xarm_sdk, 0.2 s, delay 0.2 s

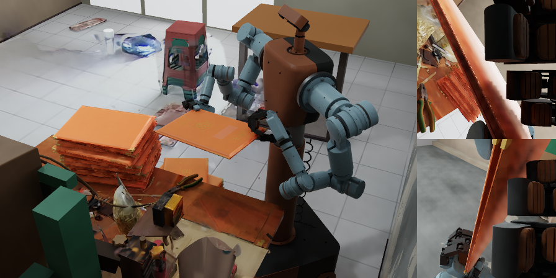R 411 -18 253, -2 75 66, -9 -66 75, 12, tips -73 -71 110, -73 -109 110, -39 -85 77, -14 -82 62, 5 -92 54. L 277 191 293, 74 -38 -56, 36 -48 80, 18, tips -70 75 106, -71 112 106, -40 99 90, -12 81 59, 8 92 53. Camera 910 1474 1221, -28 -78 -56, -94 34 0
right.set_servo_cartesian([411.2, -17.9, 253.3, 48.4, 4.6, 177.3])
right.set_gripper_position(71)
right.move_thumb(-73.2, -70.9, 110.0)
right.move_index(-73.2, -109.1, 110.1)
right.move_middle(-39.2, -85.0, 77.1)
right.move_ring(-14.1, -81.7, 62.2)
right.move_little(5.5, -91.9, 53.6)
left.set_servo_cartesian([276.8, 190.6, 293.4, 125.0, -12.5, 53.9])
left.set_gripper_position(107)
left.move_thumb(-69.6, 74.6, 106.4)
left.move_index(-70.7, 111.5, 106.4)
left.move_middle(-40.5, 98.9, 90.2)
left.move_ring(-12.0, 81.3, 58.6)
left.move_little(8.3, 91.7, 52.7)

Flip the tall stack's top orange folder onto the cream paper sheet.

right.set_servo_cartesian([411.1, -17.9, 253.4, 48.4, 4.6, 177.3])
right.set_gripper_position(0)
right.move_thumb(-72.4, -71.6, 109.3)
right.move_index(-73.2, -109.2, 110.1)
right.move_middle(-39.2, -85.1, 77.3)
right.move_ring(-14.0, -81.4, 61.6)
right.move_little(5.5, -91.7, 52.9)
left.set_servo_cartesian([274.9, 192.7, 293.2, 125.0, -12.5, 53.9])
left.set_gripper_position(142)
left.move_thumb(-70.5, 75.4, 106.0)
left.move_index(-71.0, 112.4, 106.9)
left.move_middle(-46.4, 117.4, 103.8)
left.move_ring(-12.0, 81.4, 58.8)
left.move_little(8.3, 91.7, 52.9)
